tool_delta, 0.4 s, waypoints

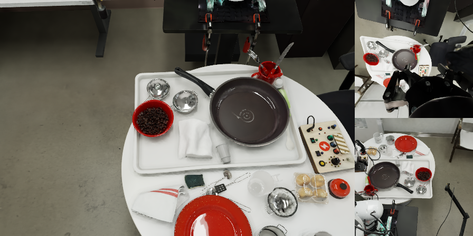R 342 508 720, 10 99 -7, 98 -8 18, 88. Camera 980, -1 89 46, 100 1 0

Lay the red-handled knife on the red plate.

R478535633505503555500
